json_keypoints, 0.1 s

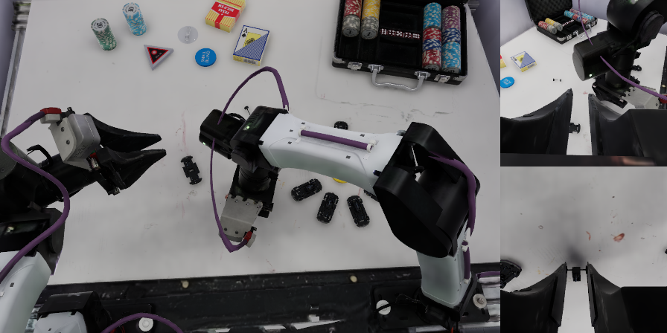R 245 0 24, -14 8 -99, 31 95 3, 28. L 249 158 236, 43 -90 -1, -90 -43 2, 19. Camera -24 28 803, 37 -2 -93, -7 -100 0
{"right": {"points": [261.5, -9.2, 142.1, 237.1, -22.2, 22.9, 252.1, 23.1, 24.5]}, "left": {"points": [197.6, 266.5, 236.9, 231.2, 149.6, 236.3, 266.4, 166.2, 235.7]}}

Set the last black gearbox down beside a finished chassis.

{"right": {"points": [257.6, -15.3, 133.7, 232.3, -17.5, 15.9, 238.8, 1.4, 15.9]}, "left": {"points": [197.7, 266.5, 237.0, 231.7, 149.8, 236.5, 266.0, 166.0, 235.9]}}
